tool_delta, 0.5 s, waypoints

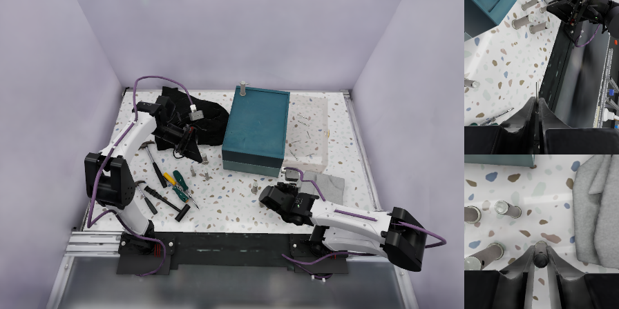R 173 924 345, 6 70 71, 100 1 -10, 13. L -121 777 437, 85 50 -18, 30 -72 -63, 2. Camera 979, -1 87 50, 100 1 0

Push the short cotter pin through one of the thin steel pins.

R500499499500500500487 L511513492497505507498
